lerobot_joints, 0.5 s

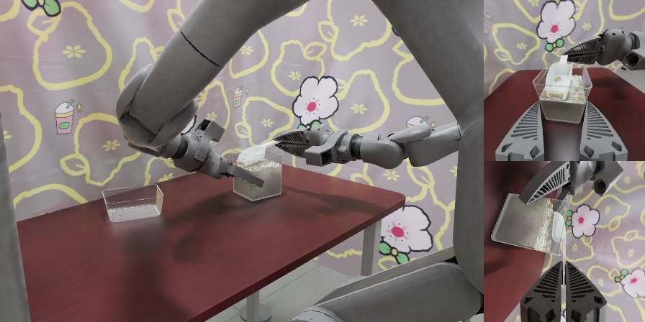R joints -99 -29 -2 -120 -77 -16 -15, 453 -290 140, 100 5 -9, 8 19 98, 6. L joints 12 21 59 -64 -19 2 -56, 472 -171 53, -8 -86 -50, -100 9 0, 106. Camera -353 692 438, 67 -69 -27, -72 -70 0
{"right_j1.pos": -98.6, "right_j2.pos": -29.1, "right_j3.pos": -1.8, "right_j4.pos": -119.9, "right_j5.pos": -76.7, "right_j6.pos": -15.7, "right_j7.pos": -14.9, "right_grip.pos": 5, "left_j1.pos": 11.5, "left_j2.pos": 20.9, "left_j3.pos": 59.0, "left_j4.pos": -64.2, "left_j5.pos": -18.8, "left_j6.pos": 1.9, "left_j7.pos": -56.4, "left_grip.pos": 89}

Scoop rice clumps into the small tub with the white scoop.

{"right_j1.pos": -98.1, "right_j2.pos": -29.3, "right_j3.pos": 0.6, "right_j4.pos": -116.2, "right_j5.pos": -66.6, "right_j6.pos": -8.5, "right_j7.pos": -20.4, "right_grip.pos": 0, "left_j1.pos": 11.5, "left_j2.pos": 20.9, "left_j3.pos": 59.0, "left_j4.pos": -64.2, "left_j5.pos": -18.8, "left_j6.pos": 1.9, "left_j7.pos": -56.4, "left_grip.pos": 54}
